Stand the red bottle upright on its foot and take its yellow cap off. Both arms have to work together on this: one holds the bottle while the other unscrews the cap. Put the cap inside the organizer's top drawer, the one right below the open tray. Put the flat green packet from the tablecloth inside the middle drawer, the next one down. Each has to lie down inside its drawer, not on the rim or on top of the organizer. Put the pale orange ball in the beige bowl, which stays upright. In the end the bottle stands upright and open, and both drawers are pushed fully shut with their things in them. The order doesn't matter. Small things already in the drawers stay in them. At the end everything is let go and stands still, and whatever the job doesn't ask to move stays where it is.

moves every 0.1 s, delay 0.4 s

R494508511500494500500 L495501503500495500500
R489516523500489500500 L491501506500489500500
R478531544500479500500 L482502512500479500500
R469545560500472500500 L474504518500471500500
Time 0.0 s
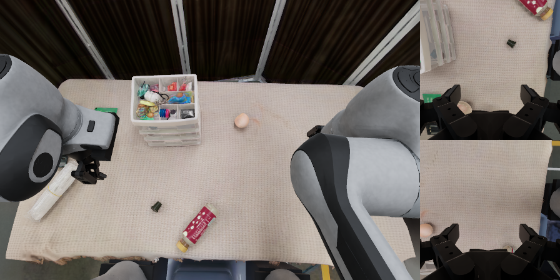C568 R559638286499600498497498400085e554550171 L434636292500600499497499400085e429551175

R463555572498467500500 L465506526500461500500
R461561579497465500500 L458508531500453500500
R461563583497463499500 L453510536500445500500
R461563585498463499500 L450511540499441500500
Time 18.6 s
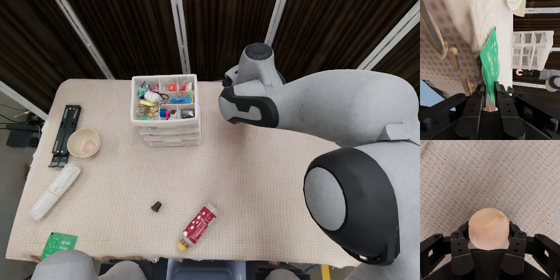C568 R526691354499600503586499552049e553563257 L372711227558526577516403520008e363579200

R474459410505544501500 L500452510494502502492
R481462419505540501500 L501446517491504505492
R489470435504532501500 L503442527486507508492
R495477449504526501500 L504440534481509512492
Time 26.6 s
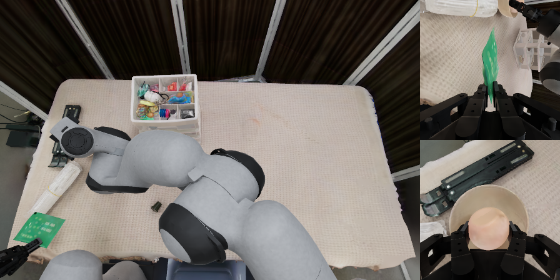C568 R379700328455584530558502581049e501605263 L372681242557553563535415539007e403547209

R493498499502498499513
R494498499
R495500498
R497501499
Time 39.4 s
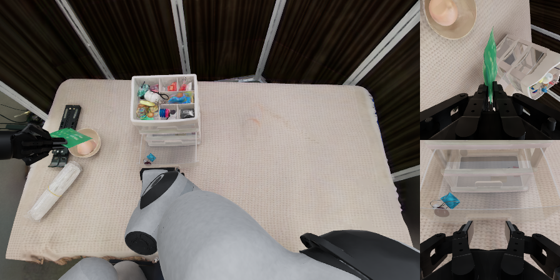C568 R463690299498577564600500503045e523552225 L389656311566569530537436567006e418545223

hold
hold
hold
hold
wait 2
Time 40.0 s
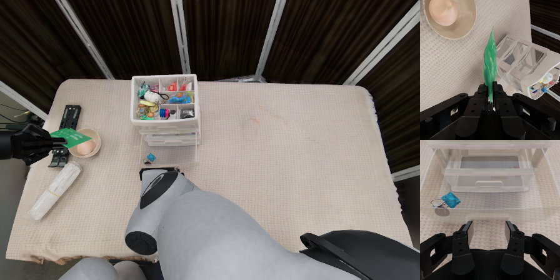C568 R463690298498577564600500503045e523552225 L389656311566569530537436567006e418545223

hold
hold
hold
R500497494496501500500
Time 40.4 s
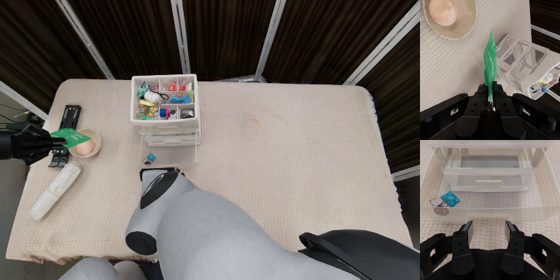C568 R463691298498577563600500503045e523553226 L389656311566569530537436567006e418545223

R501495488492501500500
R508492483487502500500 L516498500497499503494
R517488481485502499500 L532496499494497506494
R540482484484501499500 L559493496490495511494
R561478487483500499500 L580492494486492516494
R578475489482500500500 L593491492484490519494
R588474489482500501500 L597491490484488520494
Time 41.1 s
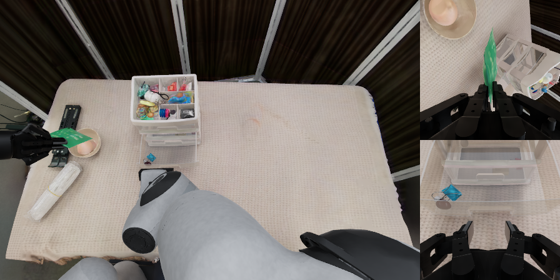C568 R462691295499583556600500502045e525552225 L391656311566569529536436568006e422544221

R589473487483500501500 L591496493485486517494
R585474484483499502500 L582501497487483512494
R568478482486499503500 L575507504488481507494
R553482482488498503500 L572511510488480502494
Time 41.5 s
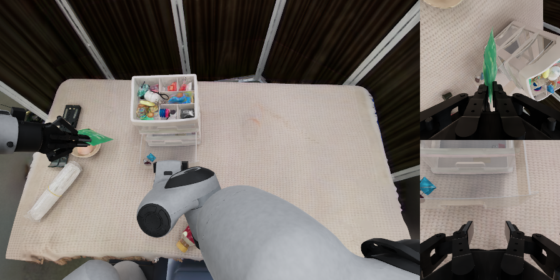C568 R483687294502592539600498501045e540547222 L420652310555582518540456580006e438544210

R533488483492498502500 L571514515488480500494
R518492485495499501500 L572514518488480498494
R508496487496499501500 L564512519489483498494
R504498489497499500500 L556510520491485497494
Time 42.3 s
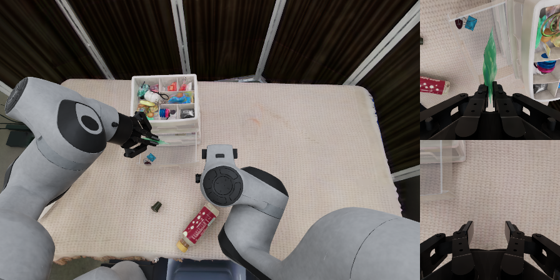C568 R505681291500597526600500502045e560543212 L462654312546588509517481597006e452547200

R500498497 L504503509501497499494
L504502509501497499494
L504502508
L504502505
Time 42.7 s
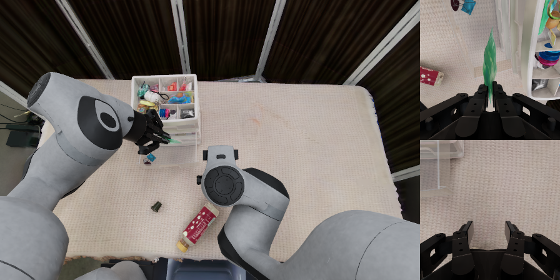C568 R506681289500597524600499502045e561543211 L466655313547588508513484598006e451546202

L503502503
L502501501
hold
hold
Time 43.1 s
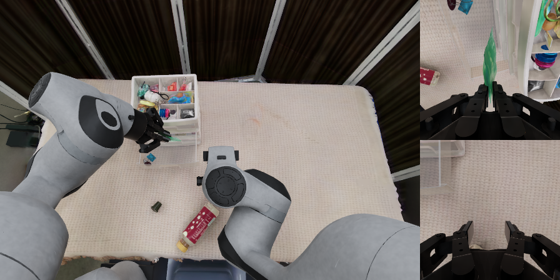C568 R506680289500597524600500502045e562543210 L467655315547588510510483598006e450546204

hold
hold
hold
L500508500505500500494
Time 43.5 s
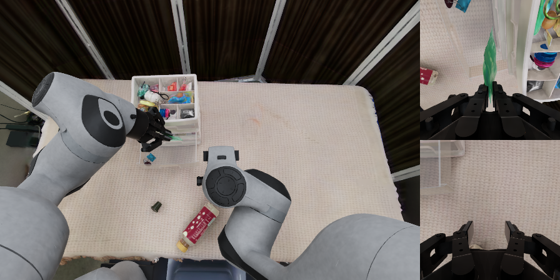C568 R506680289500597524600500502045e562543210 L467655316548587510510483598006e450545205

L501517502510500500494
L501528501515501500494
L500537498517502500494
L498541497517503500494
L497542497518503500494
L497537499515503500494
L498532500513503501494
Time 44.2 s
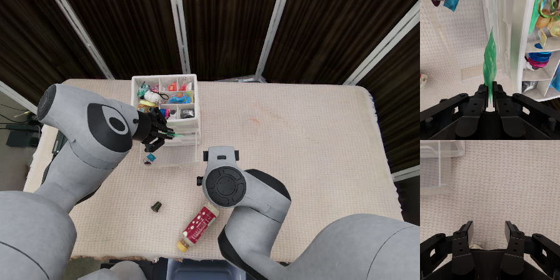C568 R506680289500597524600500502045e562543211 L469660318549584522508470595006e449545206

L499526501511503501494
L500521502510503501494
L501519502509503501494
L502517504509503500494
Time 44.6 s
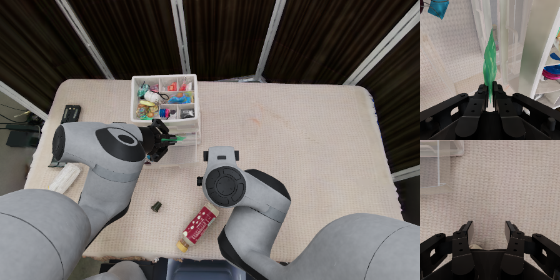C568 R506680289500597524600500502045e562543211 L469670318550579536507455589006e445544211

L502512504507503500494
L502507505505503500494
L501502506503502501522
L500499507503502501522
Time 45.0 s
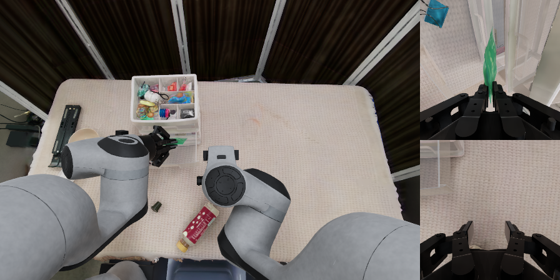C568 R506680289500597524600499502045e562543211 L469676317550575543507447585006e442544218

L499498506503502501521
L500499505502502501512
L499500504
L499500503
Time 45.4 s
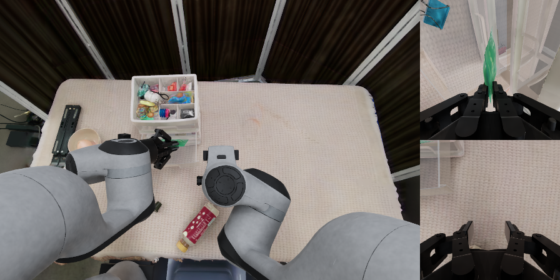C568 R506680289500597524600499502045e562543211 L469678317550574544507446584016e441544220

L499501502
hold
hold
hold
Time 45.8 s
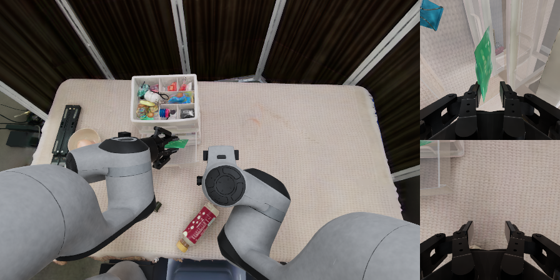C568 R506680289500597524600499502045e562543211 L469677319550574544509444583028e440544221

hold
hold
hold
hold
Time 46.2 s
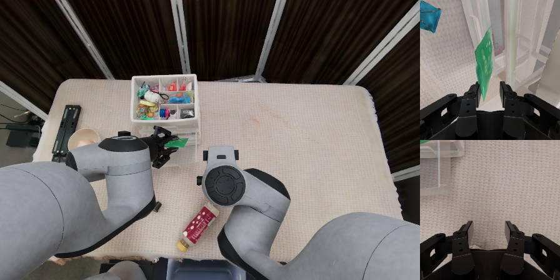C568 R506680289500597524600499502045e562543211 L469678319551574544509444583028e440544222

L496492496496500500500
L493486493492500500500
L490478490488499501500
L488472487487499500500
L489468484486499500500
L490467479484499500500
L496453481480499501500
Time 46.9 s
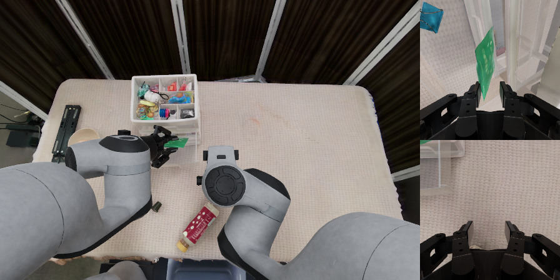C568 R506680289500597524600500502045e562543211 L468676319550577539511449586028e441544219

L501440485477499501500
L493439490481507504540
L483444493486516506540
L468463493494527508537
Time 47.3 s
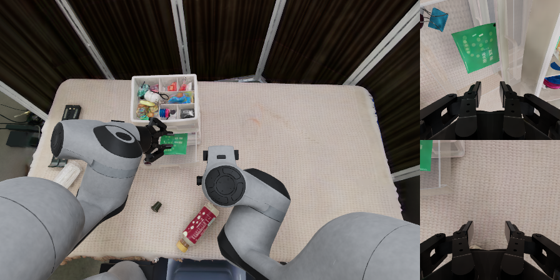C568 R506680289500597524600500502045e562543211 L466668318549583528512462592028e445544211

L457479493499534508528
L452490493503539507520
Re505501503 L451496493504543506511
Re505501503 L452497494504544505500
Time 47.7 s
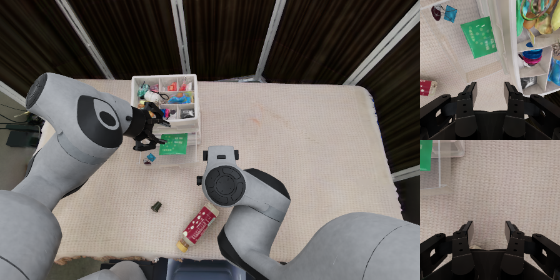C568 R506680289500597524600500502045e562543211 L463651318545589511527475593048e447545205

L453496495504545506500
L453495496505545506500
R502499502 L453494495505545506500
R486500503504500500482 L452494495505545506500
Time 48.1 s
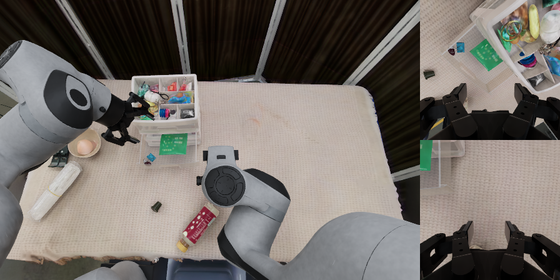C568 R505681289500597524600500502045e562544211 L446648318537593499568474569068e443544209

R469501504507500500482 L451493494505545507500
R441504505512500501486 L450493494505545507500
R419508506516500500500 L450493493505545507500
R406513507518500500500 L450493493505545507500
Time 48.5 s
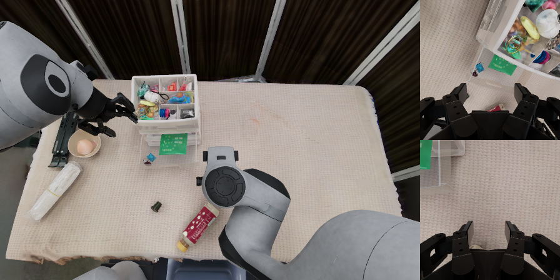C568 R504680289499597525600500502037e560544212 L432647320527596494593476529068e439544214

R401517509518500500500 L450494493505544508500
R414518510515501500500 L450494494505544508500
R430516512513502499500 L449495496506544508500
R457512512508502498500 L452496497507541508500
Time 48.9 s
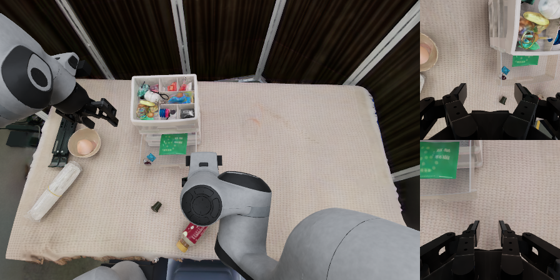C568 R488679290498592539600501502027e552544215 L419645321517598493598482489068e437543215

R477507511505501498500 L455497497507538507500
R492503510503501498500 L464498496505530506500
R499500508 L472499494504523505500
R500499505 L483501493502514504500
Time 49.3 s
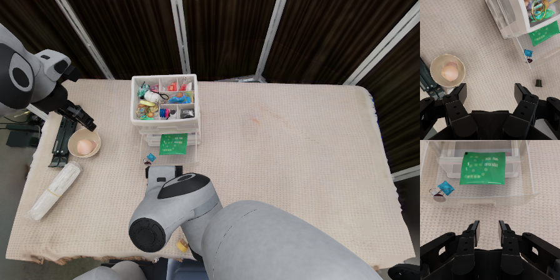C568 R464683291497586551600501503027e535547221 L403643322506600496581493442068e435543215

R501499504 L491503492500508503500
R500499503 L496504491499504503500
L497504491499502502500
L498504491
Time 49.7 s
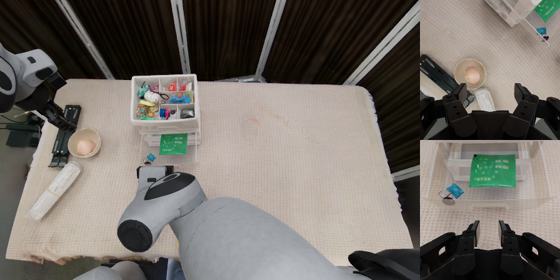C568 R463684292498585552600501502027e531548222 L396642323502600500567499426068e434543215

L498504491
L498503492
L499501493
L500499495
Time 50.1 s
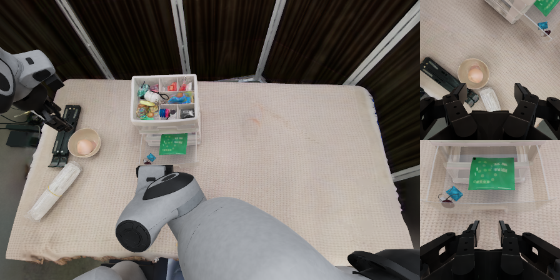C568 R463683293499585553600500502027e531548222 L395642323501600500565499424068e434543215

L500497497
L500497498
L500498499
hold
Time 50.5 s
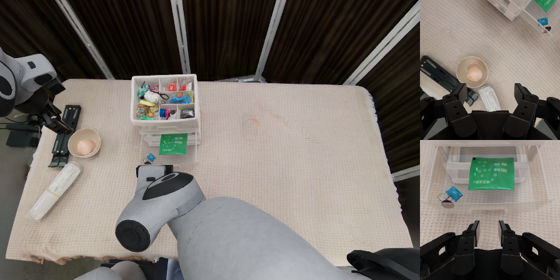C568 R463684293500585553600500502027e531549222 L395644321500600499564499423068e434543214

hold
hold
hold
R500501507
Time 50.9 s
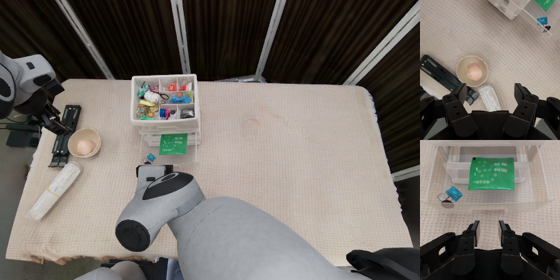C568 R463684293499585553600500502027e531549222 L395643321500600500564500423068e434543213

R500502514
R500503521
R500504525
R499505532501498501500
R498505538503497501500
R498504544506497501500
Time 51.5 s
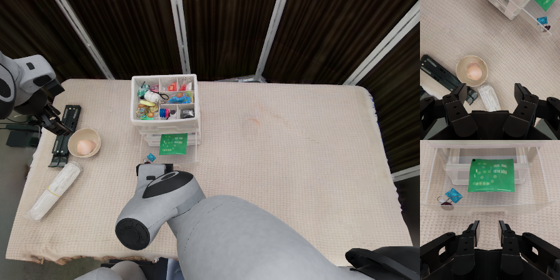C568 R463684296500585553600500501027e530549223 L395643320500600500564500423068e434543213

R497505547507498501500
R497505548507499501500
R496505548507499501500
R496504540506500501500
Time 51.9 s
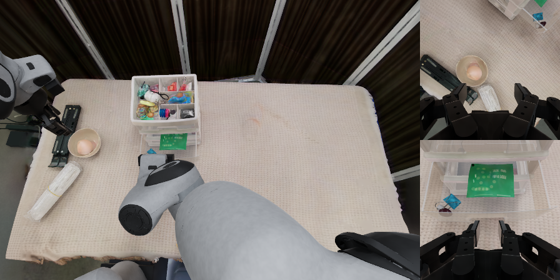C568 R464684306499582557600499502027e527551227 L395643320500600500564500423068e434543213

R496504531504500501500
R497504523
R497502518
R498501516
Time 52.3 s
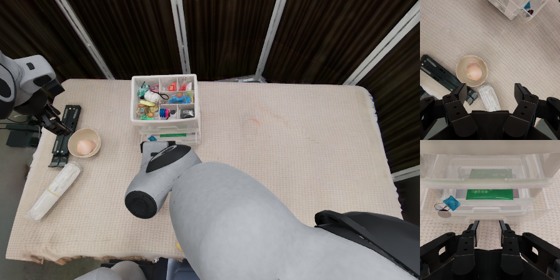C568 R463684318499578563600499502027e524554231 L395643320500600500564500423068e434543213

R498500516
R499500515
R499500515
R499500512
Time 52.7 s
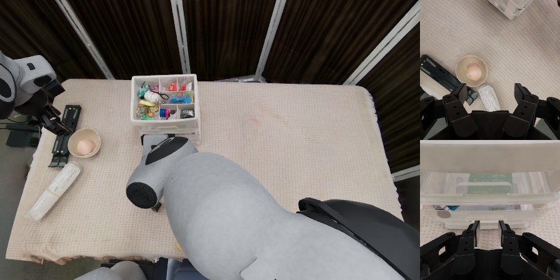C568 R463685324500576565600499501027e521556234 L395643320500600500564500423068e434543213

R499500509
R500500506
R500499506
R501498495
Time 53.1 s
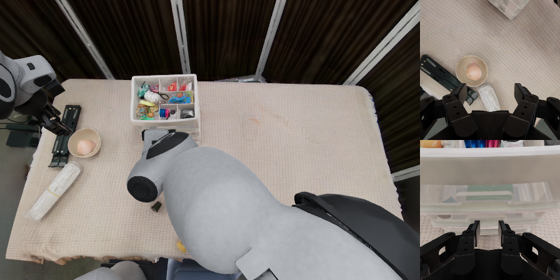C568 R463685326500576565600500500027e520557235 L395643320500600500564500424068e434543213

R501497485
R502488477
R502480470
R504470471
R506462475
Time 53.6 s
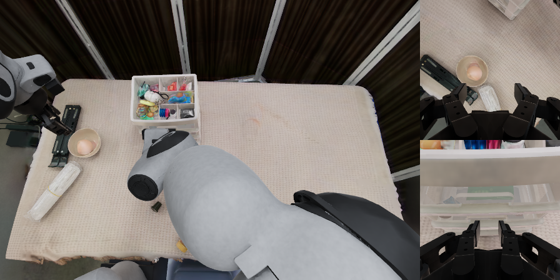C568 R462686326499576564600500501027e520557235 L395643321500600500565500424068e434543213

R509468481
R511477484
R511487486
R510494487
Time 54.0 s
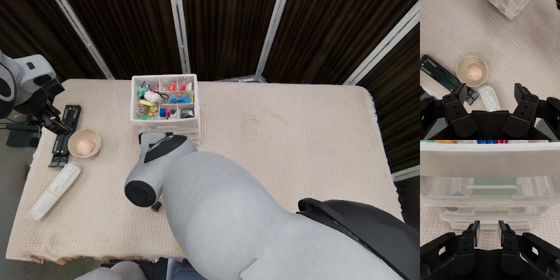C568 R460682322497577564600501503027e522555232 L395643321500600500565500424068e434543213

R509496489
R508496490
R506495491
R504494493
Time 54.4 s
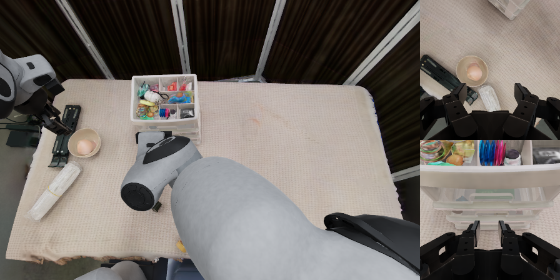C568 R461677320497576564600501503027e526552229 L395643321500600500565500424068e434543213

R502495496
R501497499
hold
R500502502
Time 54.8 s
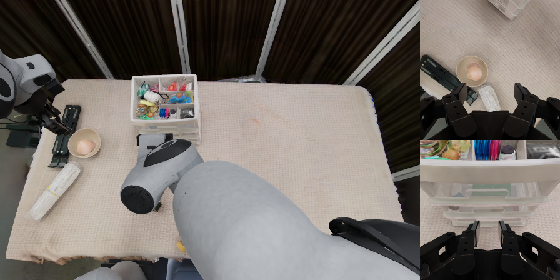C568 R463677318499577564600500502027e527552228 L395643321500600500565500424068e434543213

R500503503
R499502503
R499502503
R499502503
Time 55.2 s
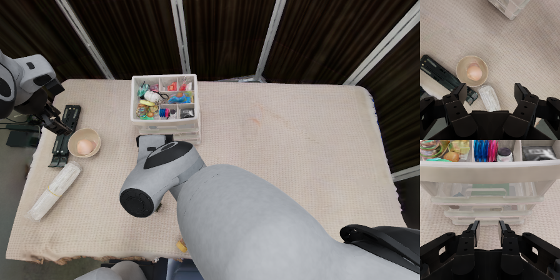C568 R463675317499577564600500502027e529551227 L395643321500600500565500424068e434543213

R499502502
R499502502
R498502502
R498502502
R498502501
R497501501
R497501501
R497500501
R498500500
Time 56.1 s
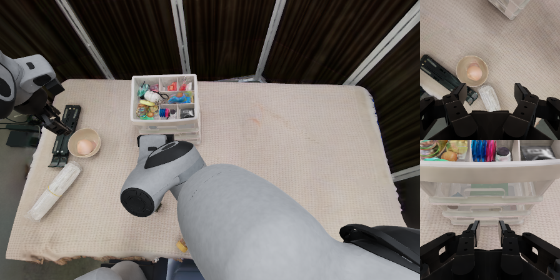C568 R464676317499577564600500502027e528551227 L395643321500600500565500424068e434543213

hold
hold
hold
R498500504
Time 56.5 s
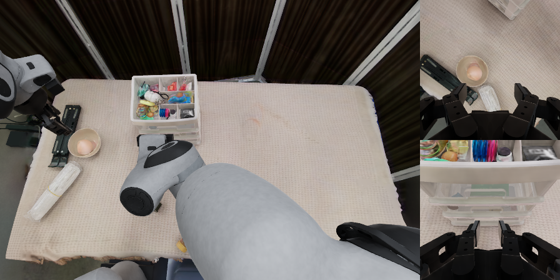C568 R463676318499577564600500502027e528551228 L395643321500600500565500424068e434543213

R498500509
R498500513
R498501516
R498502518
R498502519
R498502519
R498502519
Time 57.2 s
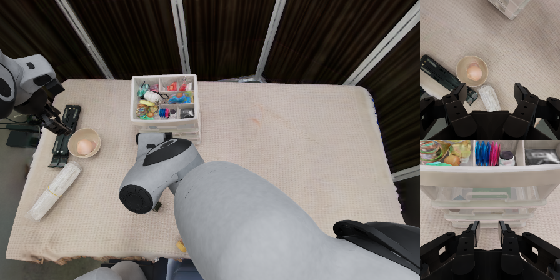C568 R462676320499576565600500502027e527552228 L395643321500600500565500424068e434543213

R499502519
R499502519
R500501514
R500501510
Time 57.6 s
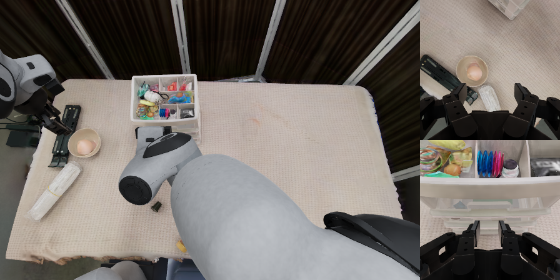C568 R461676325499576565600500502027e525553230 L395643321500600500565500424068e434543213

R501501506
R501501503
R502501502499499500527
R502501502499499500527
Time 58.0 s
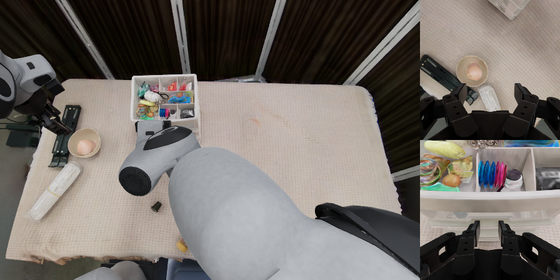C568 R461676329499576565600500502027e523554232 L395643321500600500565500424068e434543213

R502500502499500500524
R500500501499500501515
R500499501500500500507
R499498501
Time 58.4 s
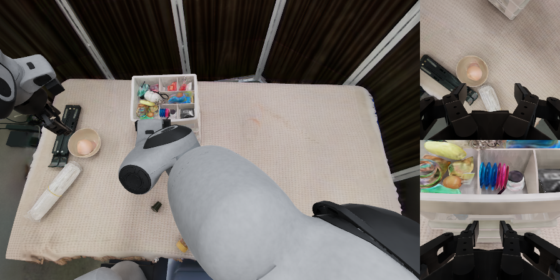C568 R461676329499576565600499502040e523555232 L395643321500600500565500424068e434543213

R499496501
R499496500
R500497500
R500497499
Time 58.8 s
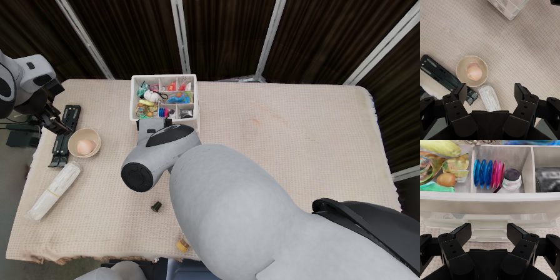C568 R461677329498577564600500503055e523555233 L395643321500600500565500424068e434543213

R500497499
R500497499
R500497499
R500497499
R500497499
R500497499
R500497499
R500497499
R500497497
R500498494
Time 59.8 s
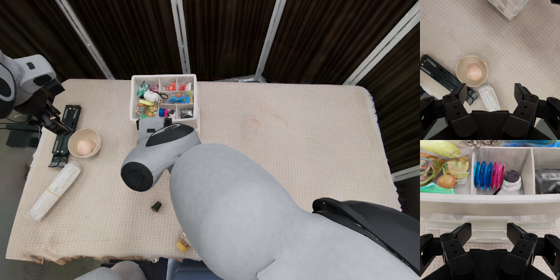C568 R461677330499577564600500503055e523555233 L395643321500600500565500424068e434543213

R501498486
R502499478
R503498467
R503498458
R503498451
R504498448
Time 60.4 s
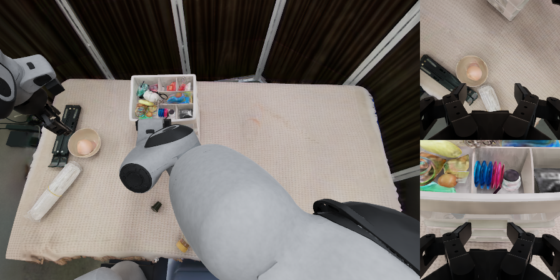C568 R461677327499577564600500503054e524554231 L395643321500600500565500424068e434543213

R505498450
R506498453
R505498467
R505498480
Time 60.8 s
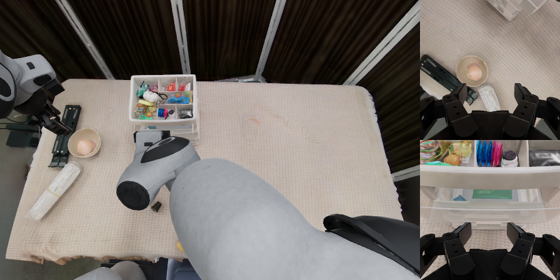C568 R460677317499577564600500502054e527552228 L395643321500600500565500424068e434543213

R505499490
R505500496
R504501497
R504502497
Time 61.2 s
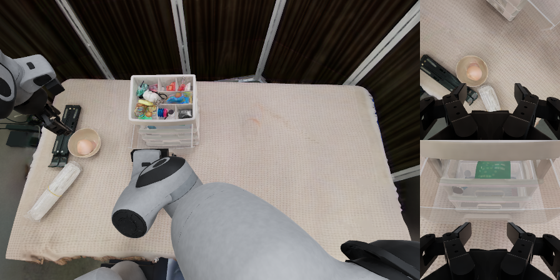C568 R460676306498577564600500502054e530549224 L395643321500600500565500424068e434543213

R503502498
R502501499
hold
R501499502
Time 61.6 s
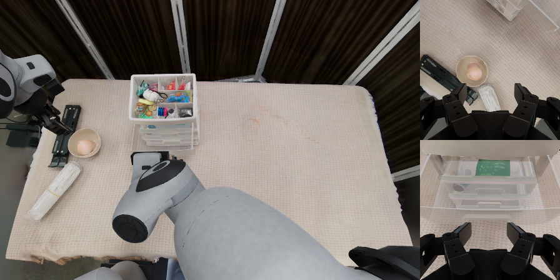C568 R461676305498577564600500503054e531549223 L395643321500600500565500424068e434543213

R501499502
hold
hold
hold
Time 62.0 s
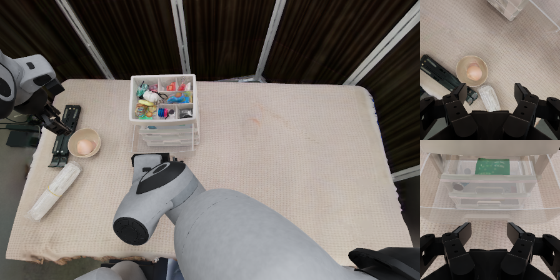C568 R461676305498577564600499503054e531549223 L395643321500600500565500424068e434543213

hold
R501501501499501501492
R501501501499501501492
R500501500499500500494
R500503499
R499505497
